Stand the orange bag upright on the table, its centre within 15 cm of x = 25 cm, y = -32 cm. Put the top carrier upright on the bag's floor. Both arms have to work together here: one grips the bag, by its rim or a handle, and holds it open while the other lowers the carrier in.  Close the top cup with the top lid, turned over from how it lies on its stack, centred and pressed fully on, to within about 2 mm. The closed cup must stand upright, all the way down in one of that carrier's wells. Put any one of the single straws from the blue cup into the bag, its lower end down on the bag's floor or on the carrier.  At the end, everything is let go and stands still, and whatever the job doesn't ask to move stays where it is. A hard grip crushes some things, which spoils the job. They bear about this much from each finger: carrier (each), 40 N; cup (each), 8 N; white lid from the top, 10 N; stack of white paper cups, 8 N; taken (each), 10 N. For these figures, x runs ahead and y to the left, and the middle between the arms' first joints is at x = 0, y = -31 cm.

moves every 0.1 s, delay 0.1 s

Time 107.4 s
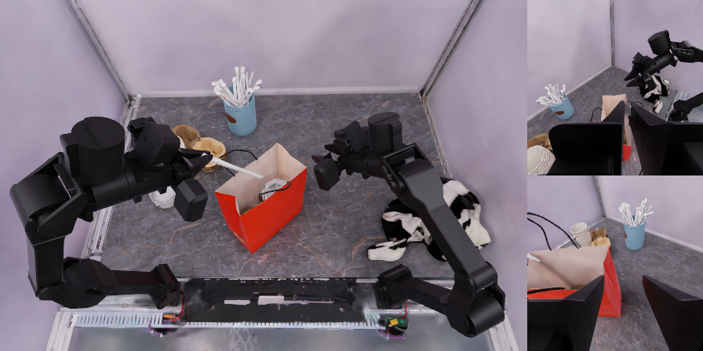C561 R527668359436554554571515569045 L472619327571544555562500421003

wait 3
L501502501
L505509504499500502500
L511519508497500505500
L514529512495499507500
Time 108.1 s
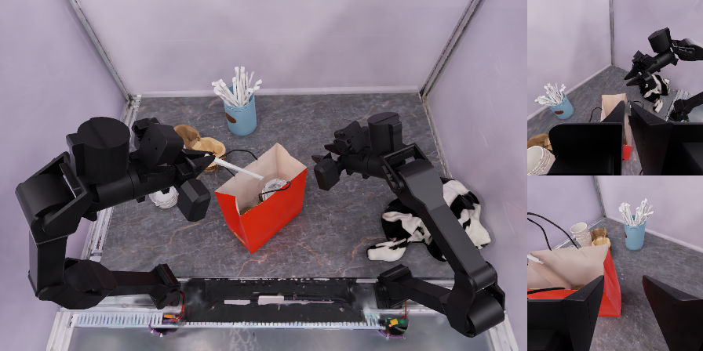C561 R527668359436554554571515569045 L474622328570545555561500421003

L517538515494499509500
L518547515494499510500
L517554514494499511500
L514559513494498512500
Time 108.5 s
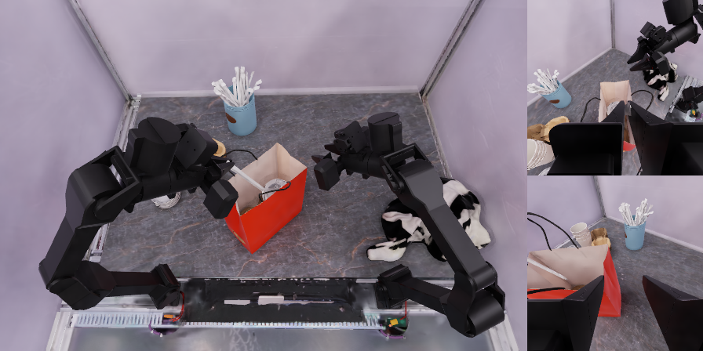C561 R527668359436554554571515569045 L480638333563558551562502421003

L511562511494498512500
L507563508494499512500
L504561504495499511500
L500555502496499510500
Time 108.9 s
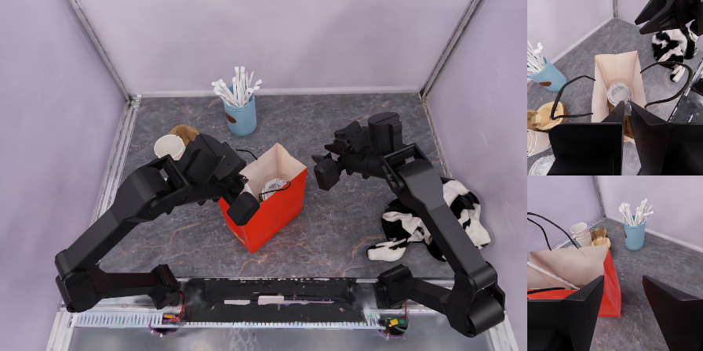C561 R527668359436554554571515569045 L484663337551572546562506422003

L499546500496500508500
L498535500497500506500
L498521500498500504500
L499508500
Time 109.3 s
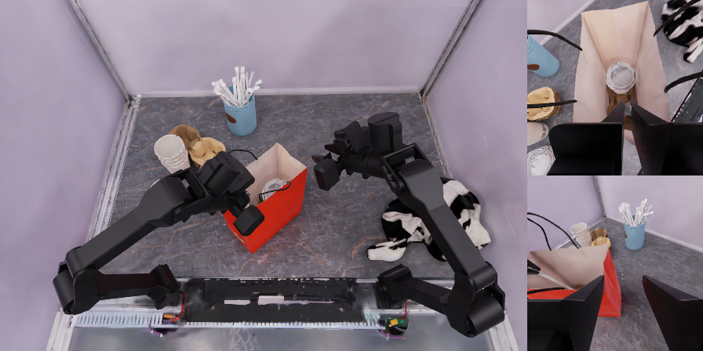C561 R527668359436554554571515569045 L483680337543579543562509422003

hold
hold
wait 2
L500501499500500500518
L500500500500500500518
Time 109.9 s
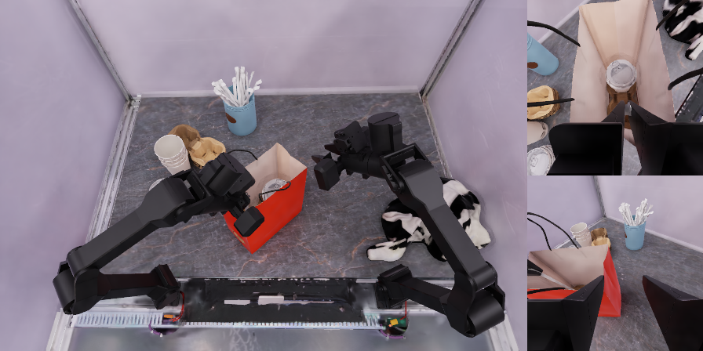C561 R527668359436554554571515569045 L483682337542580542562509422008

L500500500500499500509
hold
hold
hold
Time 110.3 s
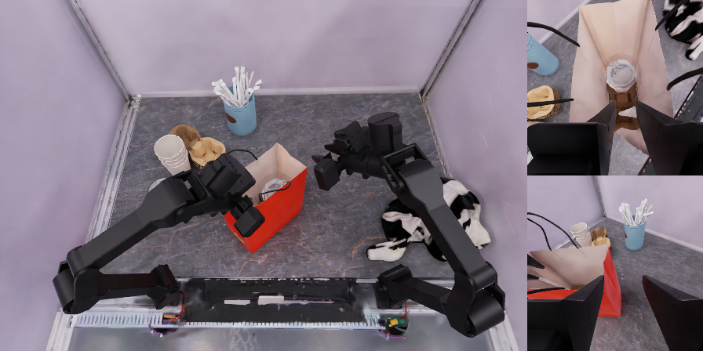C561 R527668359436554554571515569045 L483681337542580543562509422022

hold
L497485498501500499508
L495470495502500498508
L494462494502500498513
L494462494501500498507
